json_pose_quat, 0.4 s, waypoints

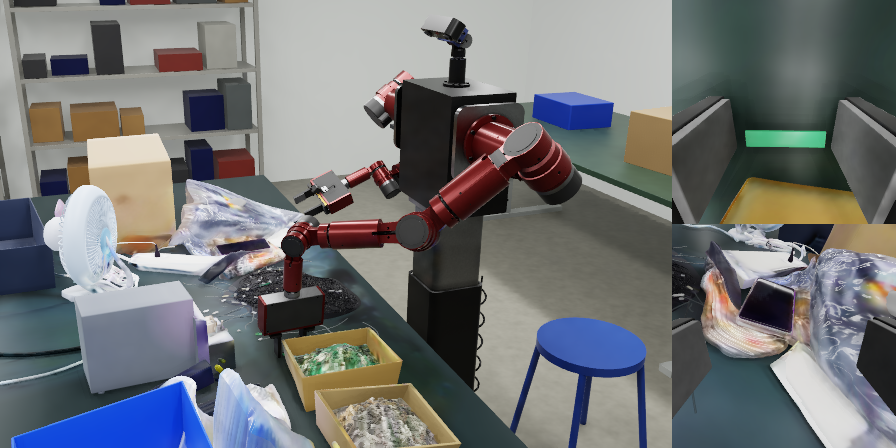R 286 -440 136, 92 -2 -39, 10 -95 29, 78. L 530 212 15, 3 -10 -99, -100 -8 -2, 49. Camera 945 1676 884, -32 -88 -34, -94 34 0
{"right": {"position": [0.286, -0.440, 0.136], "rotation": [0.092, 0.823, 0.122, 0.547], "gripper": 0.078}, "left": {"position": [0.530, 0.212, 0.015], "rotation": [0.027, 0.734, -0.677, 0.046], "gripper": 0.049}}

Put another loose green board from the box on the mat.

{"left": {"rotation": [0.030, 0.734, -0.677, 0.049], "gripper": 0.037}}
